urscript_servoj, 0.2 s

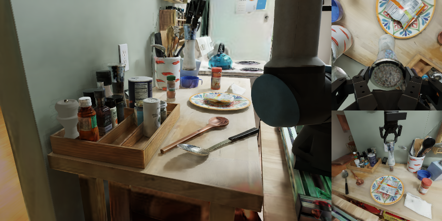R joints -229 -82 84 -91 -78 86, 498 -297 330, 15 14 -98, -70 71 0, 61. Camera 128 645 311, 44 -84 -34, -89 -46 0
servoj([-4.0040, -1.4307, 1.4594, -1.5911, -1.3598, 1.5010])
rq_move(72)

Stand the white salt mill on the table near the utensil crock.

servoj([-4.0020, -1.3538, 1.4534, -1.6642, -1.3664, 1.5651])
rq_move(192)
